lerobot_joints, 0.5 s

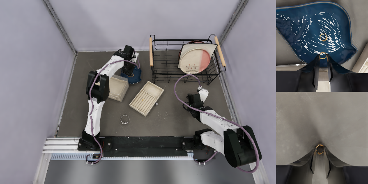R joints 13 61 17 -9 27 32, 228 -310 22, 60 -32 -73, -46 -89 0, 20. L joints -23 132 114 -48 2 2, 474 105 60, 35 -18 -92, -42 -91 2, 19. Camera -160 18 946, 48 3 -88, 0 -100 -3
{"right_j1.pos": 13.0, "right_j2.pos": 61.3, "right_j3.pos": 16.6, "right_j4.pos": -9.1, "right_j5.pos": 26.9, "right_j6.pos": 32.1, "right_grip.pos": 23, "left_j1.pos": -23.0, "left_j2.pos": 132.1, "left_j3.pos": 113.7, "left_j4.pos": -48.1, "left_j5.pos": 1.7, "left_j6.pos": 1.7, "left_grip.pos": 21}

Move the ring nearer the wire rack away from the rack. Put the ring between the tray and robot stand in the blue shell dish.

{"right_j1.pos": 13.0, "right_j2.pos": 61.3, "right_j3.pos": 16.6, "right_j4.pos": -9.1, "right_j5.pos": 26.9, "right_j6.pos": 32.1, "right_grip.pos": 15, "left_j1.pos": -21.9, "left_j2.pos": 139.1, "left_j3.pos": 121.9, "left_j4.pos": -49.9, "left_j5.pos": -0.1, "left_j6.pos": -0.2, "left_grip.pos": 14}
